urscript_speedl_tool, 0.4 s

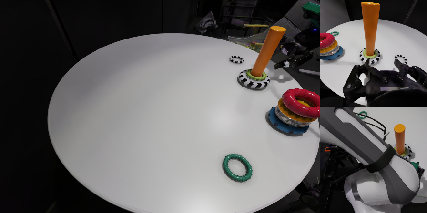R 397 300 524, -85 52 -9, -13 -4 99, 88. Camera 359, -1 72 69, 100 1 0

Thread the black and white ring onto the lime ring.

speedl(in_tool([-0.039, 0.164, 0.021, -0.07, 0.00, 0.04]), a=5)
rq_move(1)
